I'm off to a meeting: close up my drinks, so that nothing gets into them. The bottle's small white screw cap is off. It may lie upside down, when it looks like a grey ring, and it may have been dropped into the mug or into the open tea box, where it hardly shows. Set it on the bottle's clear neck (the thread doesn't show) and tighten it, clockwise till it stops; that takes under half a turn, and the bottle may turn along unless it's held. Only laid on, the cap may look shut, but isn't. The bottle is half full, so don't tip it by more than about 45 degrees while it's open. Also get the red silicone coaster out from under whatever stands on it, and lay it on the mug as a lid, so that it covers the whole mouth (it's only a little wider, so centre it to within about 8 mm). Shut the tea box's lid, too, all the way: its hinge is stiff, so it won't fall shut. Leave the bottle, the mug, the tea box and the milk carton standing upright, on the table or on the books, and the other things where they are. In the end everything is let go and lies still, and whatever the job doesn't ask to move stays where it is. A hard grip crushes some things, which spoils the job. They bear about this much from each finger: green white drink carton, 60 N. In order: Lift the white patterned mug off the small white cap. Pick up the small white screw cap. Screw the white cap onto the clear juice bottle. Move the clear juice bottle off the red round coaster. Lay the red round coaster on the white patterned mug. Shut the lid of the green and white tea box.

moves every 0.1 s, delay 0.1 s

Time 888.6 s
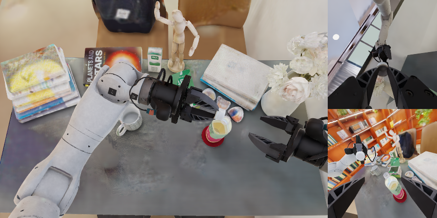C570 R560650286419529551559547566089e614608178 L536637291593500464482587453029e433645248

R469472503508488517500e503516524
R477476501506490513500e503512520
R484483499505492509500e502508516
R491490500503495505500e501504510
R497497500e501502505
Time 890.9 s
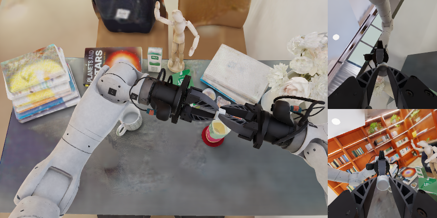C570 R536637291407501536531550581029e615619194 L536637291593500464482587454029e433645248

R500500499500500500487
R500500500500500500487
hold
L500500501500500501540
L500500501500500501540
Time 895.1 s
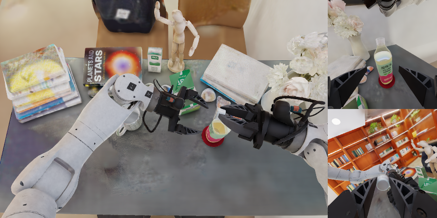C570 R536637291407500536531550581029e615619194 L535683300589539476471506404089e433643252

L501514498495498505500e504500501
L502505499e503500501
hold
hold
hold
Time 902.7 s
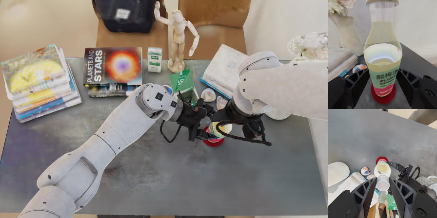C570 R549665295500600500403500475029e583541252 L551693295587542475473500404060e445644252

R500503500
R500502500
R500503500
R500503500
R500503500
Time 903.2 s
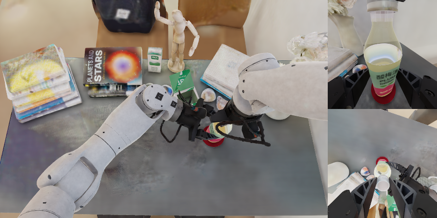C570 R549666295500600500403500475029e583542253 L551693295587542475473500404060e445644252

R500504500
R500504500
R500503500
R500503499
R501503499
R501502499
R501502499
R501503499
R501503499
R501502499
R501502499
R501502499
R501502499
R501502499
R501503499
R501503499
R501503499500494500490
R501503499500487500490
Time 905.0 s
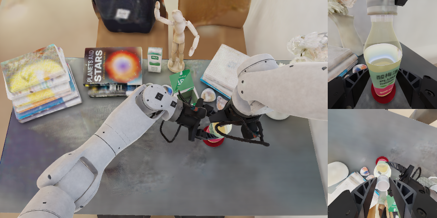C570 R549667295500600500404500471029e583542254 L551694295587542475473500404060e445644252

R501503499500485500490
R501503499500484500490
R501503499499514500490
R501504498499545500490
R501503498500554499490
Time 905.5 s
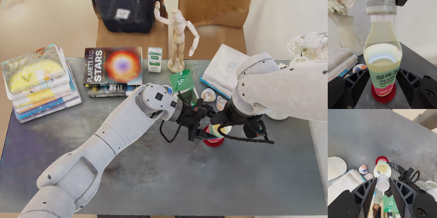C570 R549667296499600500401499484029e584543254 L551694295587543475473500404060e445644252

R502503498500555499490
R503502498499530499490
R502501499499506499490
R501501499
R501501499
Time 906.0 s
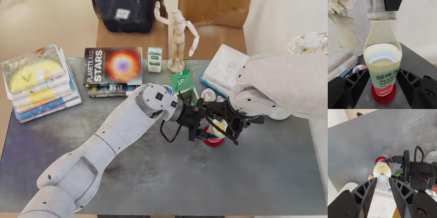C570 R549667295500600500405500531029e580541255 L551693295587542475473500404060e446644252

R501501499
R501501499
R501501500
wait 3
R501500500500522500490
R500500500500543500490
R500500500500548500490
R499500501500549500490
R499500501500549500490
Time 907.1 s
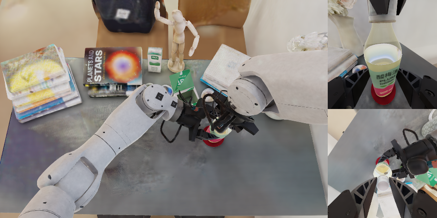C570 R549668295500600500448500586029e581543256 L551693295587542475473500404060e446644252

R499499501501549500490
R499499501501549501490
R499500501500549501490
R498500501500527501490
R498499502500506501490
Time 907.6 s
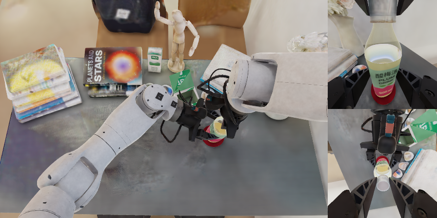C570 R550668295501600500524500597029e586547256 L551693295587542475472500404060e446644252

R498499501
R498499501
R498499501
R498499501
R498499501
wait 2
R499499501500500500540
R499499501500500500540
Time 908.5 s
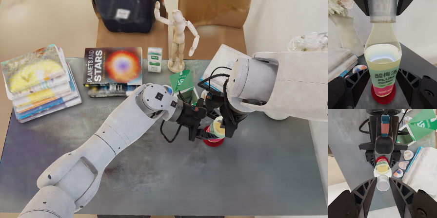C570 R549668295500600500527500596034e587548256 L551693295587542475473500404059e446644252

R502500501501499500540
R502500501501499500530
R501500500500500500516
R501500500500500500506
hold
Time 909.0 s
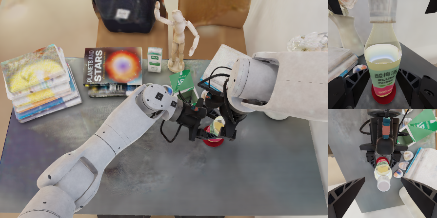C570 R549668296500600500526500596088e588547255 L551693295587542475473500404059e446644252

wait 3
R504492501500502499500e501495495
R514471504500508498500e505485482
R523449505501514498500e510476467
R523438504502517500500e512474458
R518443499501515502500e511479460
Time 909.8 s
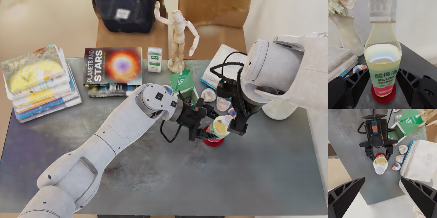C570 R556650296502600500542500591088e590541246 L551693295587542475473500404059e446644252

R510462498501510502500e507488472
R504484500501505501500e503496488
R501497499
hold
hold
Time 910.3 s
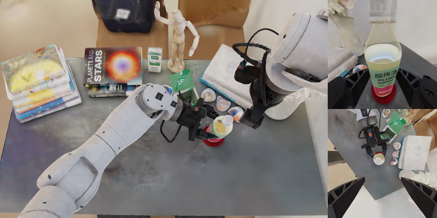C570 R559640296500600500550500587088e593536237 L551693295587542475473500404059e446644253

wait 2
L514491488499506499490e510496505
L538473466496516497490e529489514
L546465461496518496490e535486515
L528476481499509497490e520491509
L507493498
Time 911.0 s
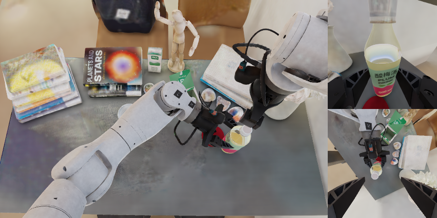C570 R559640295500600500550500586088e593536237 L563685284582538458456497410059e454641256

hold
L501499502
L501498501
L501498501
L501498501
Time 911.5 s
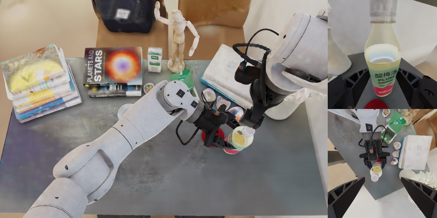C570 R559640295500600500550500586088e593536237 L563685283582538457455497411059e456640257

hold
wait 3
L511511483501505501490e511500499
L528530450504514502490e532499495
L532532440505516502490e537499492
L518514465502509501490e521499494
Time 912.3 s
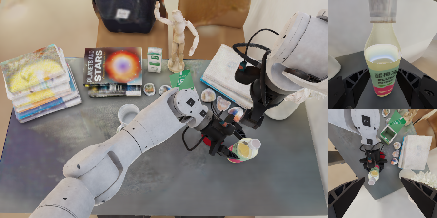C570 R559640295500600500550500586088e593536237 L571693269574542448443500418059e462640256

L505503492
hold
hold
hold
hold
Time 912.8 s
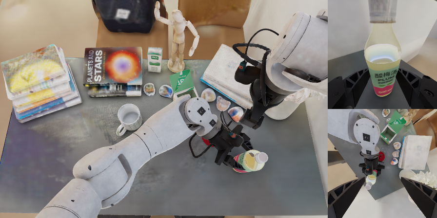C570 R559640295500600500550500586088e593536237 L573694267574542447441500419059e466640255

L499500499500500500531
L499500499500500500531
L499501500500500500523
L499502500500500501506
hold
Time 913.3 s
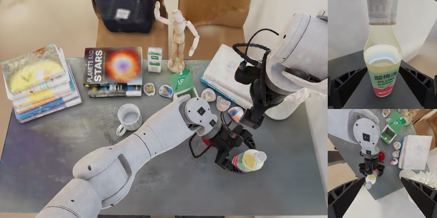C570 R559640295500600500550500586088e593536237 L572694267573542447441500419089e465640255

hold
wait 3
L487493510e489500504
L462479528e470498510
L455475536e464497512
L475487523e479497507
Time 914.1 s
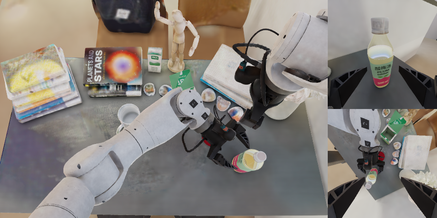C570 R559640295500600500550500586088e593536237 L564689272573542446440499420089e461640257

L494496506
hold
hold
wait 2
L499508501503502505500e504496504
L495525507513507517500e514484513
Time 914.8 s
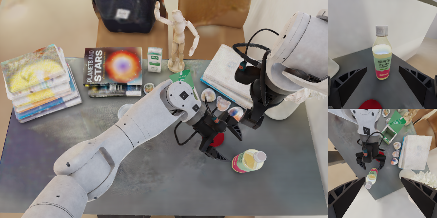C570 R559640295500600500550500586088e593536237 L559688276571546447441499420089e458636260

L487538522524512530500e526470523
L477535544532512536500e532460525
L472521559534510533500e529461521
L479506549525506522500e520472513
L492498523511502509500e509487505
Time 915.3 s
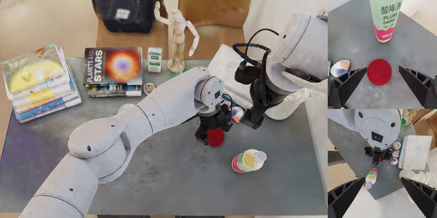C570 R559640295500600500550500586088e593536237 L549704294529591471429499429089e467625268

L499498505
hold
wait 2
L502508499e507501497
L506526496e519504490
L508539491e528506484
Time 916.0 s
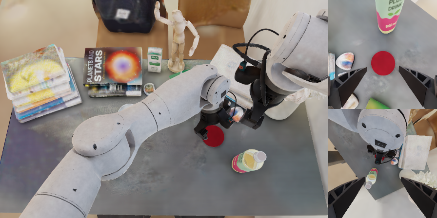C570 R559640295500600500550500586088e593536237 L548707298524594477428501430089e471622268

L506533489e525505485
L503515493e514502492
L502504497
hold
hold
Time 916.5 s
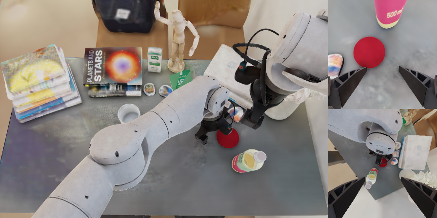C570 R559640295500600500550500586088e593536237 L550716295523594476428500430089e478624264

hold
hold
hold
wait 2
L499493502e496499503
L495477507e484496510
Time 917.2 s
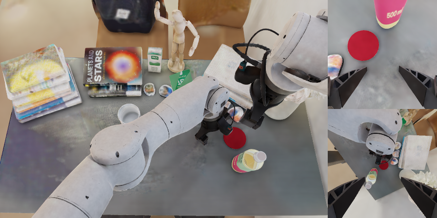C570 R559640295500600500550500586088e593536237 L550715295524594476428500430089e477624264

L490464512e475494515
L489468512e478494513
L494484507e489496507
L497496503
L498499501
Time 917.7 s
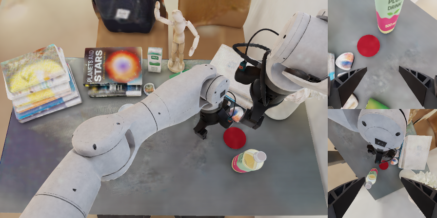C570 R559640295500600500550500586088e593536237 L547704298524594476428500430089e470622268

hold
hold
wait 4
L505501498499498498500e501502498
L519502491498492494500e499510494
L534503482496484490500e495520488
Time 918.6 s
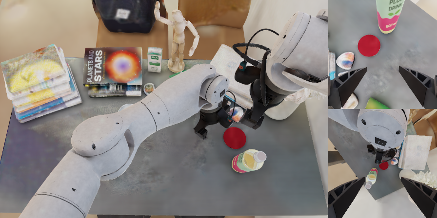C570 R559640295500600500550500586088e593536237 L550704297528593477433502426089e468625267

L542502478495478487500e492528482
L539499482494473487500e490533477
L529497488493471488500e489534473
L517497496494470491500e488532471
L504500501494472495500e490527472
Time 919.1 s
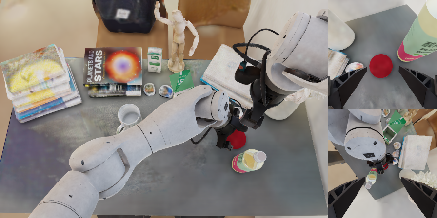C570 R559640295500600500550500586088e593536237 L566703292553584489472505404089e465636259

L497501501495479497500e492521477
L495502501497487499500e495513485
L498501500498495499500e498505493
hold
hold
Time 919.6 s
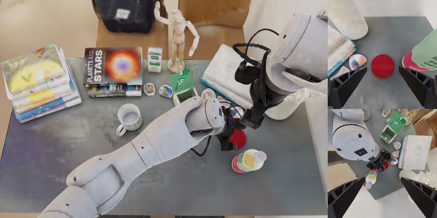C570 R559640295500600500550500586088e593536237 L565703293557582499498500400089e463644250

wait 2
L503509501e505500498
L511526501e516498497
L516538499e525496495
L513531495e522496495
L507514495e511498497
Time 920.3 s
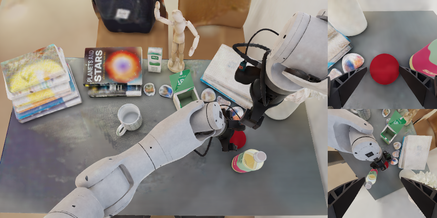C570 R559640295500600500550500586088e593536237 L569713294558582499498500400089e467644249

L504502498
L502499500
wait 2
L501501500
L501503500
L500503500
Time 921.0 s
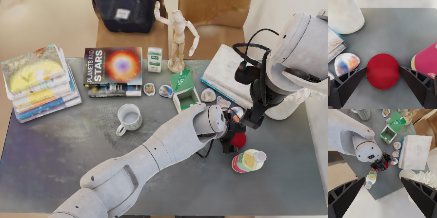C570 R559640295500600500550500586088e593536237 L570716293558582499498499400089e470643249

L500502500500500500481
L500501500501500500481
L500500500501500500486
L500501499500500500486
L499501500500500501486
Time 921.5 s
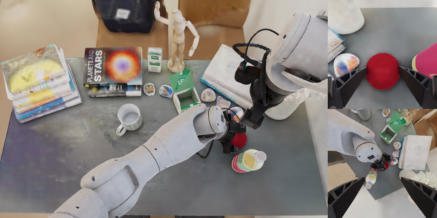C570 R559640295500600500550500586088e593536237 L571716293558582499498500400085e470643248

hold
hold
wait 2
L496498502499500500490e496500502
L485492508498501499490e485501505
L470483516498501497490e470502510
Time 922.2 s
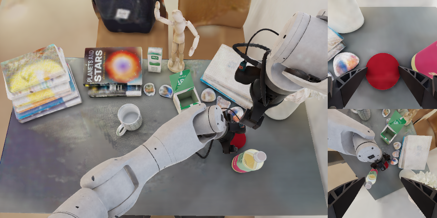C570 R559640295500600500550500586088e593536237 L569716293557582498498499400085e468643249

L457472523497502495490e456501513
L445463524497503495490e448497515
L438453522499504496490e441492514
L433448514500506497490e438488511
L434446507500508497490e440484508
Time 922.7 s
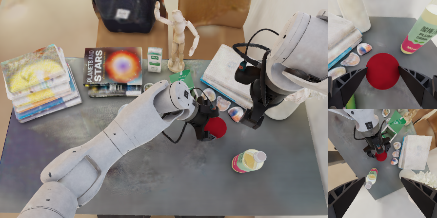C570 R559640295500600500550500586088e593536237 L541695300563577487488493401085e443641255

L437449500500508499490e445481504
L446455494501508500490e453481501
L459465492501506500490e464484499
L474479495501504500490e478490498
L489491499e491496499
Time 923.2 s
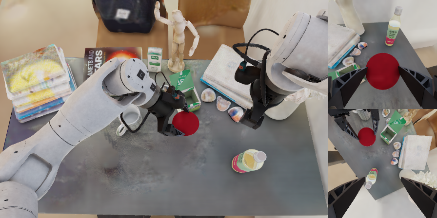C570 R559640295500600500550500586088e593536237 L518676297561576478475492403085e422634257

L498497501
L500498501
L500497501
L500498501
L500498501
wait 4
L486503506501497500490e492501494
L449511521501491500490e474501480
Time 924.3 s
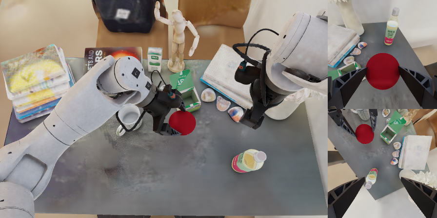C570 R559640295500600500550500586088e593536237 L515675298562576479476493403084e416633253

L403521532502486502490e455498464
L373524530504483506490e447492454
L375519519504485509490e452487455
L413511506503491507490e469488469
L462506500501496504490e487494486
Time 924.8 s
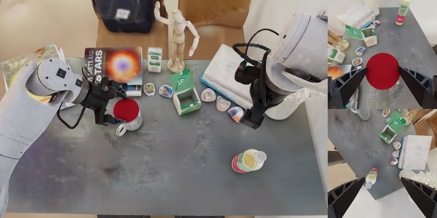C570 R559640295500600500550500586088e593536237 L468682311559581498496500400084e400630240

L492504497
L500502498
L500502499
L500502499
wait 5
L511512502e507506503
L530532504e519516509
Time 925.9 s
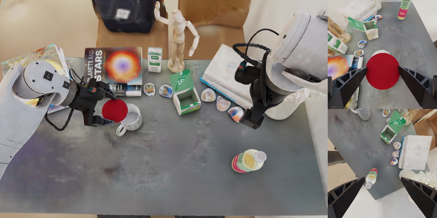C570 R559640295500600500550500586088e593536237 L463685311557582500499500400084e399630237

L538535502e522518510
L523517500e513510506
L506502501
L500499502
L500499502
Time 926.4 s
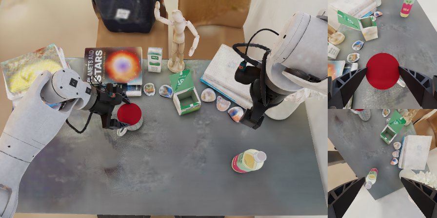C570 R559640295500600500550500586088e593536237 L472694311557582499498500400085e404634239

L500499502
L500499502
L499499502
L499499501
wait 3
L500499500500500500514
L500499500500500500506
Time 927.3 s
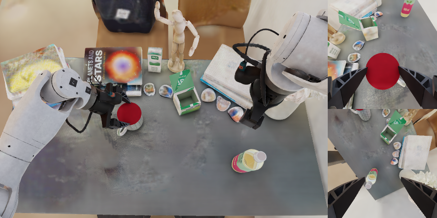C570 R559640295500600500550500586088e593536237 L472694311557582499498500400085e404634239

L500499500500500500504
hold
L500494500
L500488500
L500485501e490487505
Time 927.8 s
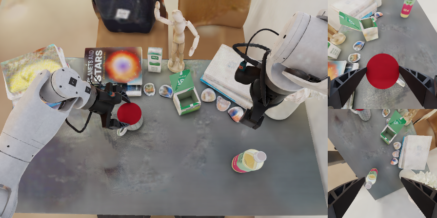C570 R559640295500600500550500586088e593536237 L472692311557582499499500400089e403633239

L500485500e489485505
L497486500
L499486500
L500486500
L500486501
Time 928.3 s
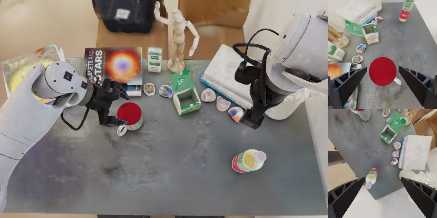C570 R559640295500600500550500586088e593536237 L472685311557582499499500400089e400629241

L500492500e494491503
L500497500e495492502
hold
hold
hold
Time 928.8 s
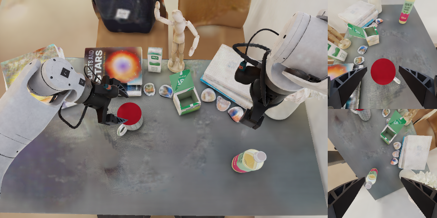C570 R559640295500600500550500586088e593536237 L472682311557582499499500400089e398626242

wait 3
L501501503501501500500e500499501
L502502511506502502500e501497505
L505502521513505504500e501494508
L509499530519508506500e502490513
L512495538524510507500e502486517
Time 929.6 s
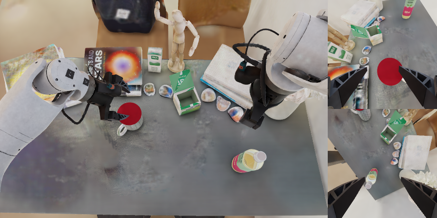C570 R559640295500600500550500586088e593536237 L474683320553584510492517402089e399623245

L516489543528513507500e502483519
L520483544530516507500e503479521
L526476541531519506500e503476522
L531471534531521505500e503473521
L534469525529523503500e502471519
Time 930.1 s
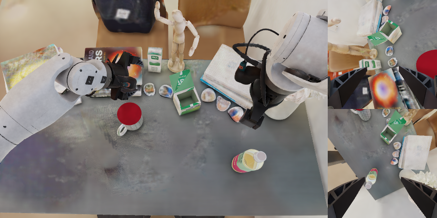C570 R559640295500600500550500586088e593536237 L484676339552577538465559427089e399614253

L534469513527525502500e502470517
L531472503524525502500e501469514
L526477492519524502500e501469512
L520481486515523501500e501470509
L515486482511522501500e501473507
